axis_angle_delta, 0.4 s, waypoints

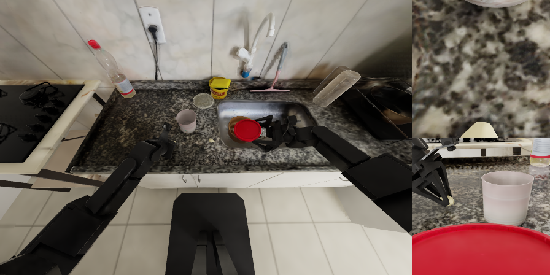R 478 -179 121, 19 98 0, 98 -19 0, 98. L 470 182 22, 56 -25 -79, -41 -91 0, 16. Base. Camera 219 24 520, 50 0 -87, -1 -100 0

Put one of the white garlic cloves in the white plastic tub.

right position: 0.0 0.0 0.0; rotation: 0.35 0.51 -0.78 0.1; gripper: 9.4
left position: 2.5 -2.2 9.8; rotation: 0.34 0.02 -0.94 27.4; gripper: 1.2
base: 0.0 0.0 0.0
